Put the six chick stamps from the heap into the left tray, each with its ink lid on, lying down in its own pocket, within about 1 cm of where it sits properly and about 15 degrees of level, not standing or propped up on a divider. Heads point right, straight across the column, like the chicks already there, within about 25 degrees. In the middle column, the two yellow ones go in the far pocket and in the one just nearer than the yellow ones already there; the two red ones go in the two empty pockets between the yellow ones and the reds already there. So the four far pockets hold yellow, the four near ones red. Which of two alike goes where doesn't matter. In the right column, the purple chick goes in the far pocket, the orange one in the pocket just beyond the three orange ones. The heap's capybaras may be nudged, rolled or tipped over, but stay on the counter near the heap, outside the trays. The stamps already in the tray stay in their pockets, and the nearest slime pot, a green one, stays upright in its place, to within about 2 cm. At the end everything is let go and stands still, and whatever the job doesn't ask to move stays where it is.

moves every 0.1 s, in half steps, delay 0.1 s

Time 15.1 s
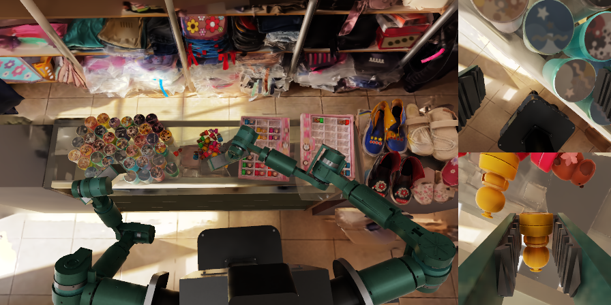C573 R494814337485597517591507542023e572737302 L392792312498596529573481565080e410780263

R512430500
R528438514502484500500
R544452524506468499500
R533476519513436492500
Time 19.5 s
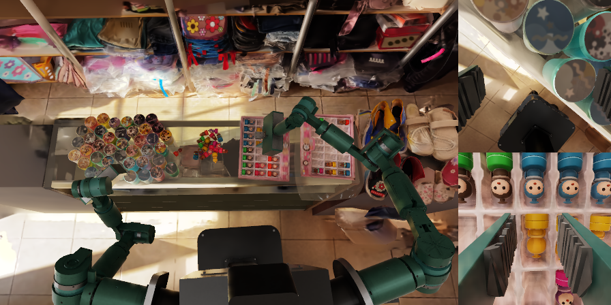C573 R531806356469595508506493600033e616740318 L392792312498596529573481565080e410780263

R500472500500500500512
R500492500
hold
hold
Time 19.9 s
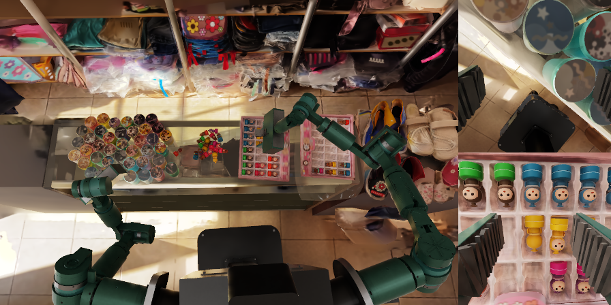C573 R530801356469595509506493600049e615738319 L392792312498596529573481565080e410780263

R479498509503498506500e490504498
R426496532510496515500e456510491
R370494550516492526500e418516482
R342494551521488529500e396516472
R348502538522490527500e395514464
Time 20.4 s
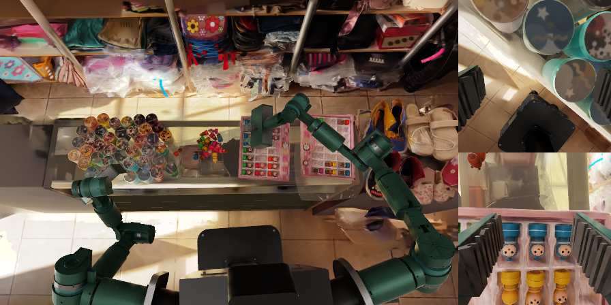C573 R512801364457589515503484599049e605739316 L392792312498596529573481565080e410780263

R373508516517490520500e409510463
R421510502510494511500e439504475
R467502497503498506500e476500490
R491500497
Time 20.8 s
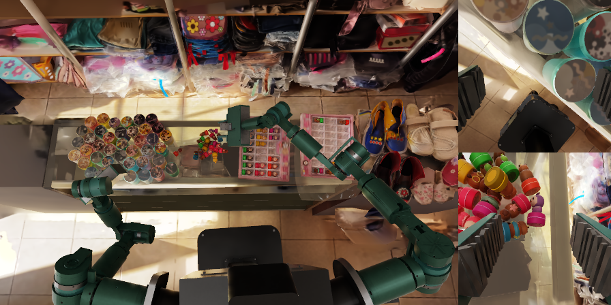C573 R490801367445581522500474597049e589741310 L392792312498596529573481565080e410780263

hold
hold
hold
hold
R503504508500502498479
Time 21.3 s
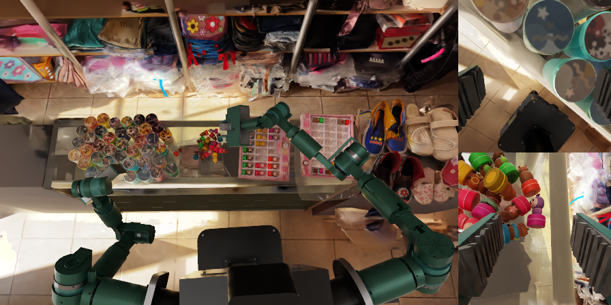C573 R490802367445581522500474597049e589741310 L392792312498596529573481565080e410780263

R504508514498504498479
R502508516496504501487
R502508516496506501500
R502508516496506501500
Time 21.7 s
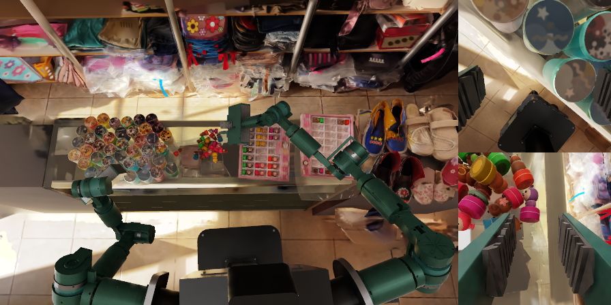C573 R491804370446581522502476597030e587740310 L392792312498596529573481565080e410780263

R500510512
R502512512
R502514512
R501508506
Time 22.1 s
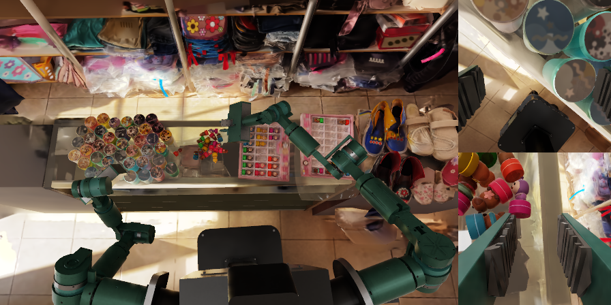C573 R492807373446582522504477597029e585738310 L392792312498596529573481565080e410780263

R498508502
R499516504
R499518504
R498516502
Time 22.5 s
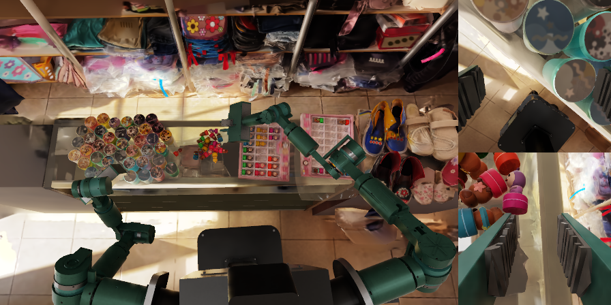C573 R492809374446582521504477597029e583736310 L392792312498596529573481565080e410780263

R498518502
R499518504
R498512502
R499504492
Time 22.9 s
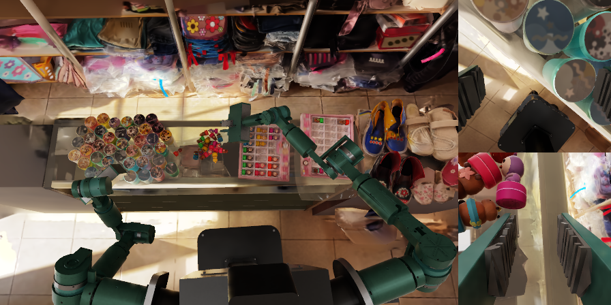C573 R492813375446582522504477597029e580735310 L392792312498596529573481565080e410780263

R500500484
R501502482
R502504484
R500502486
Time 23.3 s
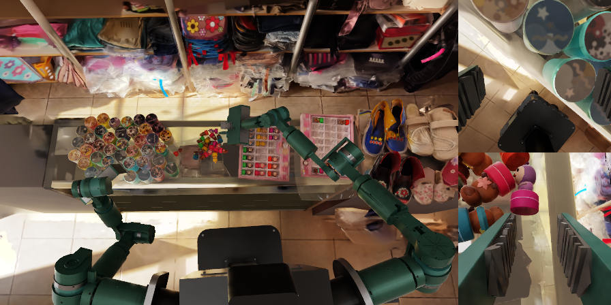C573 R491813372446581522504477597029e583738309 L392792312498596529573481565080e410780263

R501502492
R497502496
R492500499
R490500500
